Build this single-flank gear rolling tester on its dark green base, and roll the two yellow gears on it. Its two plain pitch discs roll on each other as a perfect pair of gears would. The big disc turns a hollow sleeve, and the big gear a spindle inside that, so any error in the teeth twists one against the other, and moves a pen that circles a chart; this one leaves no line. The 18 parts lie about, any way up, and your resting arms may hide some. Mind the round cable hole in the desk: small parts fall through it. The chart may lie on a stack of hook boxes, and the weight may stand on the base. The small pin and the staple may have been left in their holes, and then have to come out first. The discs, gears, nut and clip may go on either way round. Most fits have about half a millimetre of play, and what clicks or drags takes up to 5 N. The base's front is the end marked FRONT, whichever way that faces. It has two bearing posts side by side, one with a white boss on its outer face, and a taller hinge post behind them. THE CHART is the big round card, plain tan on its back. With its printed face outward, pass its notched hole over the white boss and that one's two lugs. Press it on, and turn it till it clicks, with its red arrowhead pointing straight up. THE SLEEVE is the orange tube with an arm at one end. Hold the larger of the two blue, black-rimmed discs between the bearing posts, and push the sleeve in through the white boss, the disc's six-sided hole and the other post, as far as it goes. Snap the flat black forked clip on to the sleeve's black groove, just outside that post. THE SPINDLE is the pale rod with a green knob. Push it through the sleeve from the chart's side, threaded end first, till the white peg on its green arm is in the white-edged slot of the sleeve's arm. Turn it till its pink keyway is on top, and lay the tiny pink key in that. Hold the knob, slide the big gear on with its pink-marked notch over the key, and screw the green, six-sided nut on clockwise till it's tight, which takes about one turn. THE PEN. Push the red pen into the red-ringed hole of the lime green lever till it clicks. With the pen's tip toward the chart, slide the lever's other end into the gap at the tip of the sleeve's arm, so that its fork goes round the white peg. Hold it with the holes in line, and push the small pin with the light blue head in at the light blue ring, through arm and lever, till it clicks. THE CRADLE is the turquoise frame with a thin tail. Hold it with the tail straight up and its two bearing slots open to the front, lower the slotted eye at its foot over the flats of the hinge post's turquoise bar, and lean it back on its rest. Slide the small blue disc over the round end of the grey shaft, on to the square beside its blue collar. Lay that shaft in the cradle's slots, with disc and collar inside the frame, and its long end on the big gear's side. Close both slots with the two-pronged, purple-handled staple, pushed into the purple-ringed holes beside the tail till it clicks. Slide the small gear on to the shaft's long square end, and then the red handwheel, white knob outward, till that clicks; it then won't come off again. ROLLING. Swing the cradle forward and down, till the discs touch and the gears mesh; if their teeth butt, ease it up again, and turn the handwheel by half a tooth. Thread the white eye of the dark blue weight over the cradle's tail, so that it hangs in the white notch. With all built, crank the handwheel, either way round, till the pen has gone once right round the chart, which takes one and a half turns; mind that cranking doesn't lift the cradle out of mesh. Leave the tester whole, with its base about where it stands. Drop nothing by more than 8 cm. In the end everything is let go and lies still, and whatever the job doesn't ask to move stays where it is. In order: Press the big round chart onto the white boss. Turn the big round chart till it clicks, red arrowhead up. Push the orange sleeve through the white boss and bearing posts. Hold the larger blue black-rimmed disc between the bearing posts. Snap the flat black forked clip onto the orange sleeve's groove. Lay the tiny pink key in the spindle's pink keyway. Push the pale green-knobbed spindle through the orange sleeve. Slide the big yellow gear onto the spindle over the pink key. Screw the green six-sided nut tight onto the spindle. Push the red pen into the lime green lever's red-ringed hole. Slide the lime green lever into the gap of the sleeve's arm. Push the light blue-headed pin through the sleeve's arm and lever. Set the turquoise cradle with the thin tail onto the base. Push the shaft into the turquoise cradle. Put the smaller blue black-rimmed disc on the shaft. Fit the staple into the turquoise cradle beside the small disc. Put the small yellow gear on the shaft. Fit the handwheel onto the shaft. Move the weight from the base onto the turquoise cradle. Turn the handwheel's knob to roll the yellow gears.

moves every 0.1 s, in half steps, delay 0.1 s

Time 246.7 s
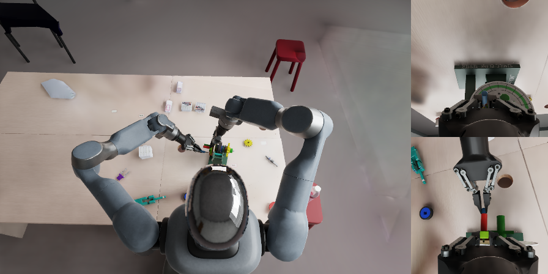C559 R508775394467594490520517596016e579651344 L498789394571569487522497598010e392705338

L508500499
L508498501
L510498499
L508500499
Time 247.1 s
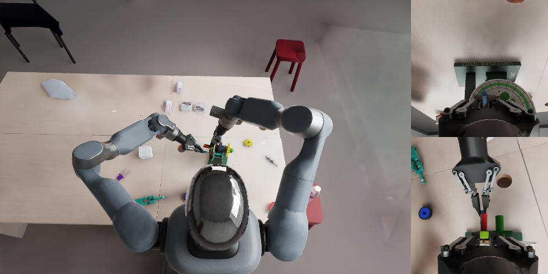C559 R508775395467594490520517596016e578651345 L499789394572568486522497598010e392705338

L508500499
L510500497
L512500497
L510500497
